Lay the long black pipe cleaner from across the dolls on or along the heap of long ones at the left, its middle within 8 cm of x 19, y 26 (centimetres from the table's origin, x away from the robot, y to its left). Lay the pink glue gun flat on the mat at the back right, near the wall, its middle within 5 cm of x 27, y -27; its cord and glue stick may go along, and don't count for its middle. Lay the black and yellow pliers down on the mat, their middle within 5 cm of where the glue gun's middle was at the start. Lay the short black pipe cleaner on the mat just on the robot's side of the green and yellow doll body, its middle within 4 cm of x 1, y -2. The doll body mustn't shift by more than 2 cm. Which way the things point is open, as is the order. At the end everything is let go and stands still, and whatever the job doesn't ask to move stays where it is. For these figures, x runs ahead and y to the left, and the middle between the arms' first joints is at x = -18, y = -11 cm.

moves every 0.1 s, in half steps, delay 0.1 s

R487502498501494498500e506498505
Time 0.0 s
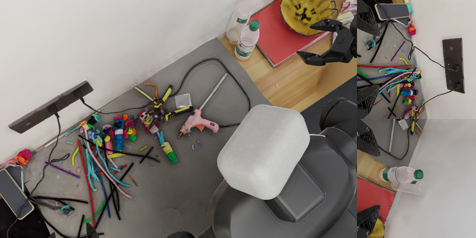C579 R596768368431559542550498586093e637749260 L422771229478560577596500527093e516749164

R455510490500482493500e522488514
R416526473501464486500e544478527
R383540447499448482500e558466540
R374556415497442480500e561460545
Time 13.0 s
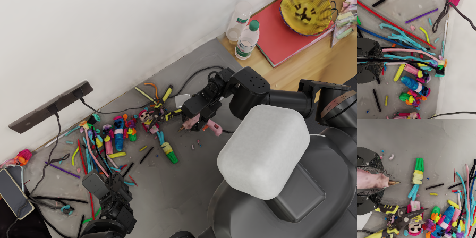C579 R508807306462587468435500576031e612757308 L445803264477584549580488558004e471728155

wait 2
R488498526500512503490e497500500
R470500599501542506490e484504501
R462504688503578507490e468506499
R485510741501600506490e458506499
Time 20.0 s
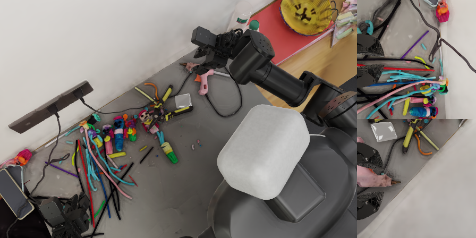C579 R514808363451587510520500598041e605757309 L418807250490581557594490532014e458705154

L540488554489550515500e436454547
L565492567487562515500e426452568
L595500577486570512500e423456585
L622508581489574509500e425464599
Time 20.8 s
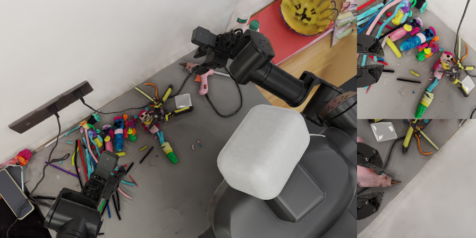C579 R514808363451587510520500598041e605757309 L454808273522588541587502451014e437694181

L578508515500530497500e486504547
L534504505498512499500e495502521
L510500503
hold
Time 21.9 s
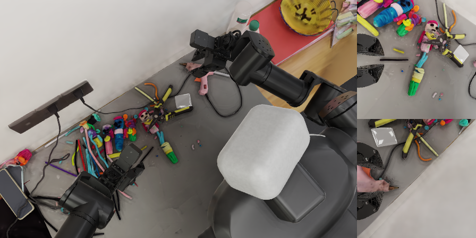C579 R510808355448586503509502600041e606757310 L467810276530588536577500436014e434695191

R468506269479422509500e533484519
R498504390490464503500e516492509
R504502478498492499500
hold
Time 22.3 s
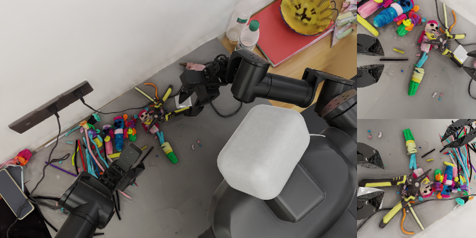C579 R504809321449581472468512594041e612754313 L467810276530588536577500436014e434695191

hold
hold
hold
R494508501 L504510505
R488516496 L507518510
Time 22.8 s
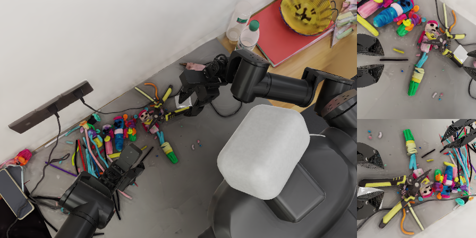C579 R504809321449582472468512594041e611755313 L467810276530588536577500436014e433695191

R481518491500502500500 L511522513500498500500
R483518490 L511524513
R484516491 L511524513
R485518494 L509524511
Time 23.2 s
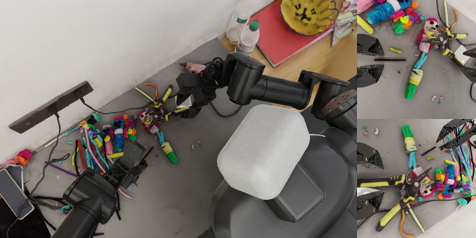C579 R501813320450582472468512594041e609756311 L469815278529588536578500437014e433697197

R483520493 L509524511
R483520493 L507526510
R486516492 L506520509
R489512495 L504516508
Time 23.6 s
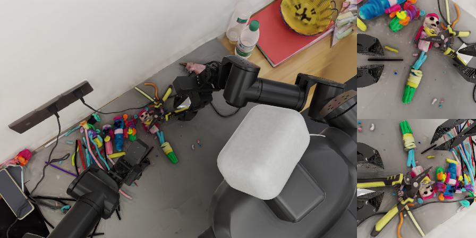C579 R499816319450582472468512594041e607757310 L471819280529589536578500437014e432699201

R492506497500502503460 L502508504501500498486
R496500499500502503460 L500502503501500498486
R498498499500500500468 L498500499500500500492
R496498499500500500477
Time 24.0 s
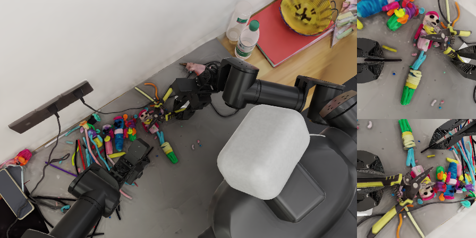C579 R498818318449582473469512594023e606757309 L471820281530588536578499437003e432700203

R496498499500500500477
R496498499500500500477
R497486500 L497490500
R498476499 L498480499
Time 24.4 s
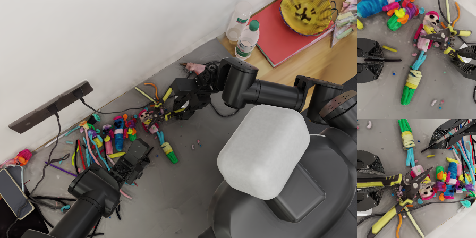C579 R498817318449582473469512594023e606757309 L471820281530588536578499437003e432699203

R498470499 L502472501
R503472500 L503470500
R507474497 L505472496
R509474494 L506472495
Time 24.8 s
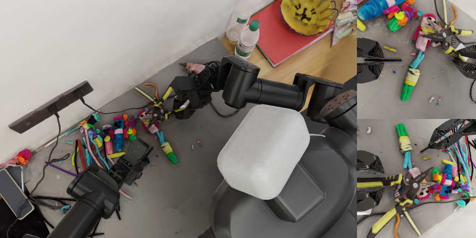C579 R498812317449582473469512594023e606756311 L471815280530588536578500437003e432697200

R513478492 L511476491
R517480490 L511478488
R520482490 L513478485
R519482491 L512478487
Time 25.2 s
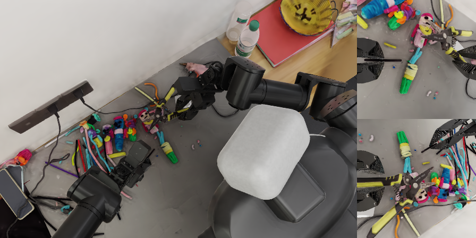C579 R500808316449582473469512594023e608756311 L473811278530588536578499437003e433696196

R511490495 L507486493
R503496500 L500494500
hold
hold
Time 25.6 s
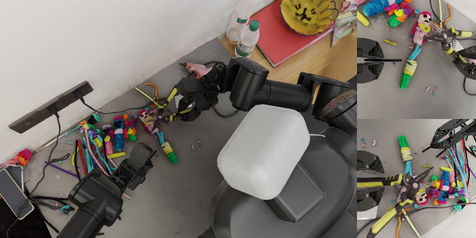C579 R502807315449582473469512594023e610756311 L474809277530588536578499437003e433695194

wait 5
R511500498 L512500497
R520504492503498500490 L522502494
R527508487504496498490 L531502488
R525508486505496496490 L532504486
R525508486504496495490 L534502487
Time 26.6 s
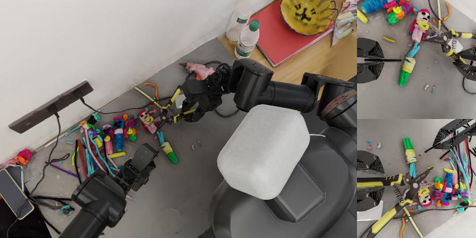C579 R506807314451583474467510594023e614755311 L478809276529588537578500437003e433695194

R523508485502496497490 L534502487
R525508486504496498490 L534502487
R526508484504496498490 L534504487
R526508484505498496490 L534502487
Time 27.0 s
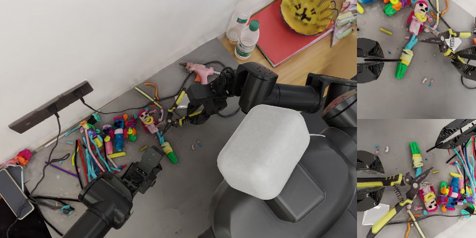C579 R511808312453585475465508594023e617754310 L483809274529588537578500438003e433696195

R523508485504498495490 L535502486
R525506483502496497490 L534502487
R525506486504496498490 L535504486
R526508484504496498490 L534502487
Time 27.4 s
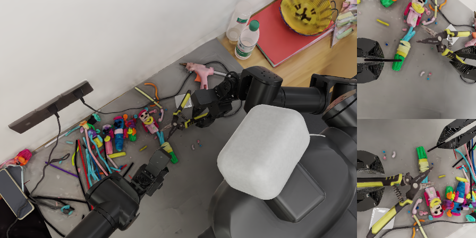C579 R515809310455586477464506593023e621753310 L488809272529588537578500438003e433697196

R525508483502496497490 L535502486
R525508486502496497490 L532502486
R525508486505498496490e518498486 L532502486
R525508486505498496490e519498484 L534502487
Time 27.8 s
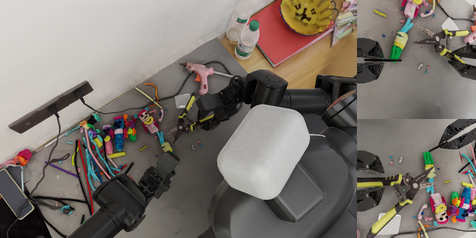C579 R521810309457588480463503593023e625752309 L494810270529588537578500438003e433698198

R526508477502496497490 L534502487
R526508482 L534504487
R526508484504496498490 L533504489
R525510486 L530510490
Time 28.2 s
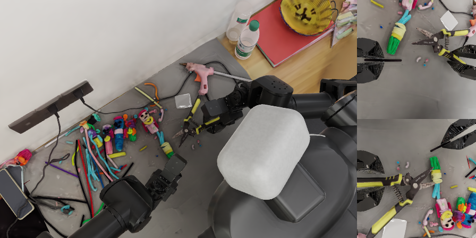C579 R525811306459589480461502592023e628751308 L499810268529588537578500438003e433700200

R522512486502498497490 L525518493
R518518489502498497490 L516524495
R513522492 L508528496
R509528491 L502530497
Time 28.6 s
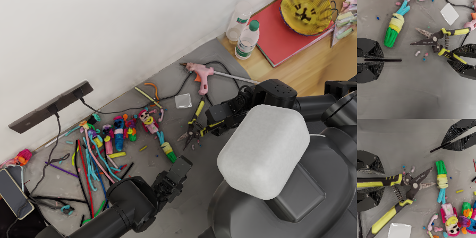C579 R529813304460590482460500591023e631750307 L502813267530588537578500437003e433703203

R507532497 L502532497
R501526498 L504526498
R500520497 L504520498
R501510496500500500514 L504512498500500500514
